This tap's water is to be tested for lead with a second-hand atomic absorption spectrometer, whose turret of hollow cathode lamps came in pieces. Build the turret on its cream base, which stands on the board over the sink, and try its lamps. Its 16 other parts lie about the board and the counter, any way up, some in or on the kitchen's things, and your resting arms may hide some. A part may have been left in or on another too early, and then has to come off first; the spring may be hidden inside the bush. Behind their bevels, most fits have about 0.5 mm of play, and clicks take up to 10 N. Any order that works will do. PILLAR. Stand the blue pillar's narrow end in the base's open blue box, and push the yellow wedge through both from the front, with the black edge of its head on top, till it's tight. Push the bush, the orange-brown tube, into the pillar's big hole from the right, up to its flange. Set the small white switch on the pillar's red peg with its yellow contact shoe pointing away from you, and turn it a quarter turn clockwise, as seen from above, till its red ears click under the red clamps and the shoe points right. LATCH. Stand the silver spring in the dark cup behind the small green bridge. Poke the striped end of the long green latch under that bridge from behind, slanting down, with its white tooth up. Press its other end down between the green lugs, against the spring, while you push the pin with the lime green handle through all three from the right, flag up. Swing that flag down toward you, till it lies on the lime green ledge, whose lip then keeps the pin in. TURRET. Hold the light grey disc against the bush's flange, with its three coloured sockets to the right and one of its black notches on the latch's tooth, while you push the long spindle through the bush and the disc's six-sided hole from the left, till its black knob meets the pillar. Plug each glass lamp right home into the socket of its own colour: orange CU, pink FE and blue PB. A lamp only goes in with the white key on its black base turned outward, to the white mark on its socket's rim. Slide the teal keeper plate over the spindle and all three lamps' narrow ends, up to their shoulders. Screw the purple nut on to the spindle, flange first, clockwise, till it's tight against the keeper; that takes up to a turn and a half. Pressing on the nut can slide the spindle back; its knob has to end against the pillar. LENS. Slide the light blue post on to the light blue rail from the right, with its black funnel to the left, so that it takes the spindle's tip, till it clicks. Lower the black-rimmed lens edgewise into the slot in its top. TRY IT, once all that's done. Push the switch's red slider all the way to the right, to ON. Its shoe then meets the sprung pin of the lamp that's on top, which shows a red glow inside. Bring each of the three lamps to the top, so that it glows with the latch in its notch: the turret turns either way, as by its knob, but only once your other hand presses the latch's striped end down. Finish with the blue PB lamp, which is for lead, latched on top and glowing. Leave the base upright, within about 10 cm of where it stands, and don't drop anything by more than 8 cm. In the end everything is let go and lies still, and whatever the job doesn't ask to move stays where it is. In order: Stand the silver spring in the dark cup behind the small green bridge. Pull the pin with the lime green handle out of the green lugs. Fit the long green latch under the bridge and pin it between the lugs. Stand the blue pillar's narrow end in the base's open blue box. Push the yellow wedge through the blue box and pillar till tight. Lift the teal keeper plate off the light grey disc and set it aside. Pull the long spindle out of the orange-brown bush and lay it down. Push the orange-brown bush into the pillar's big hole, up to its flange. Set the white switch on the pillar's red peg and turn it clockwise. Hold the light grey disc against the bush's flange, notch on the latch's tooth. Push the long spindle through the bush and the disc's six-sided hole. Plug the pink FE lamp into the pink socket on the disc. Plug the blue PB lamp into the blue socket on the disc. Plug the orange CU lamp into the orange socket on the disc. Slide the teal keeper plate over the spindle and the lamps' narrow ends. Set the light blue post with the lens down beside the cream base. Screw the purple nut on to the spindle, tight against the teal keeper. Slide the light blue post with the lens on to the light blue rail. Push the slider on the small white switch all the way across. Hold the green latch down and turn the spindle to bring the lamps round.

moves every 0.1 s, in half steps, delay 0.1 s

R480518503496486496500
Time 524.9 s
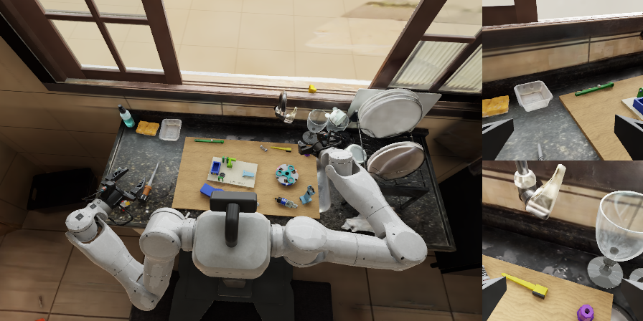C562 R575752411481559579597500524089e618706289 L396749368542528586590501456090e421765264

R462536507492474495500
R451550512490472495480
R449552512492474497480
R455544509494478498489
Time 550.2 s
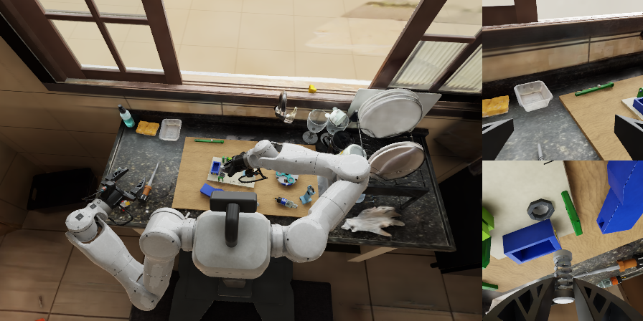C562 R478774388429570511462476411015e593704348 L396749368542528586590501456090e421765264

R498520502527472492490
R496524502528472494490
R498526504518484495490
R500524504506496498490
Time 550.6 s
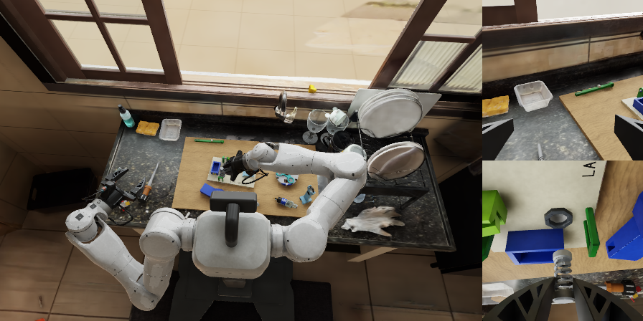C562 R478779388430571511479496402015e591703350 L396749368542528586590501456090e421765264

R498520502
R500518502502498500490
R498514504
R500514504
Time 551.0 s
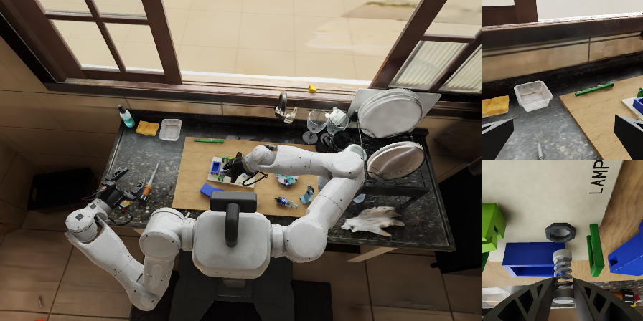C562 R478783388430571512481498402015e589704351 L396749368542528586590501456090e421765264

R498512502
R498512502502500498490
R498508504
R500502504
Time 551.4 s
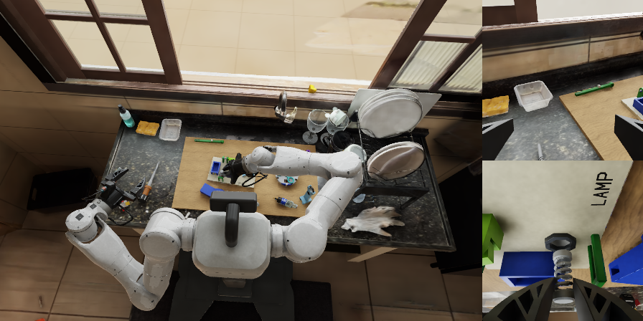C562 R477785388431571511482498402015e589705351 L396749368542528586590501456090e421765264

R500500506
R500498504
R500498504
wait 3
R500502504
R500504504
R500508502
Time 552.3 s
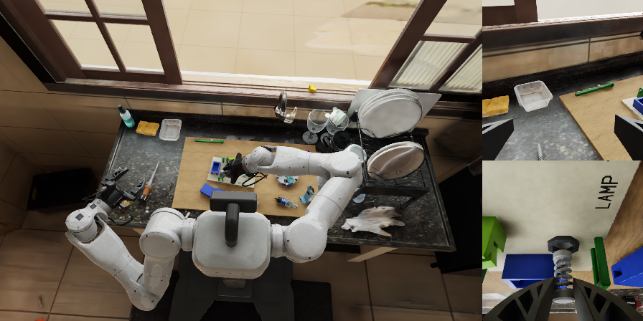C562 R478786389431572512482499402015e588705352 L396749368542528586590501456090e421765264

R500510500
R500512498
R500510498
R500510498
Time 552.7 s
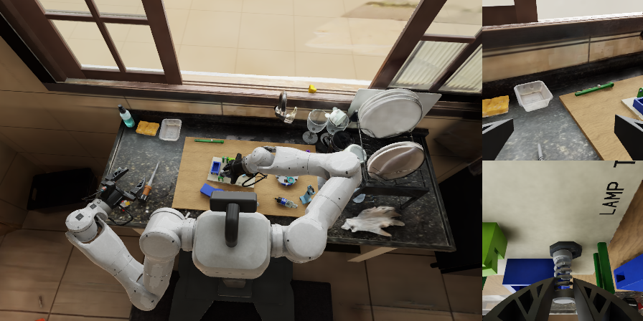C562 R478787389431571512482499402015e588706352 L396749368542528586590501456090e421765264

R500514498
R500512498
R502508498
R502504498
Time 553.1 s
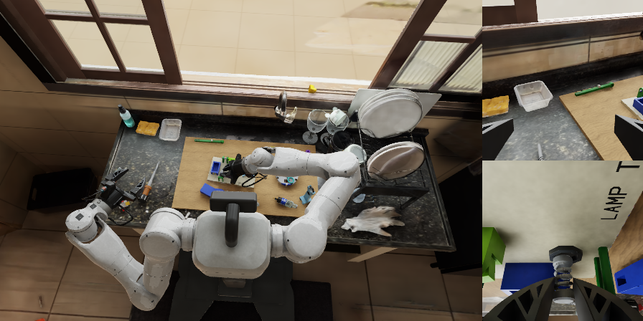C562 R477788389431571512482499402015e588707352 L396749368542528586590501456090e421765264

R502504498
R502504498
R502504498
R502504498
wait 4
R502502498
R502500496
hold
hold
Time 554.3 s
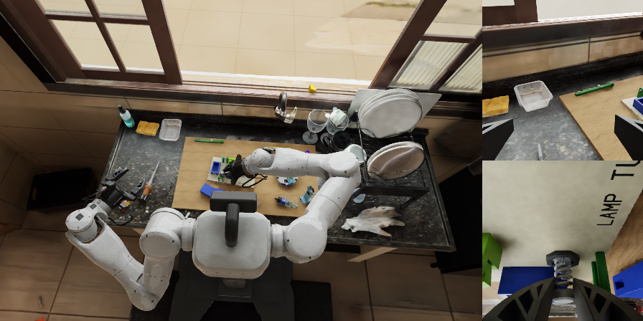C562 R478789388431572512482499402015e588707352 L396749368542528586590501456090e421765264

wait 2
R500500498
R500502498
R500502500500500502514
R500502500500500502513
R498500500500500500510
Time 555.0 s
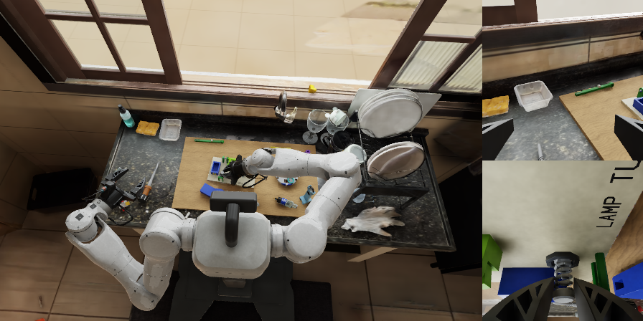C562 R478789388431571512482499402021e588707352 L396749368542528586590501456090e421765264

R496498500
R496496500
R496496502
R508484499
R522470498
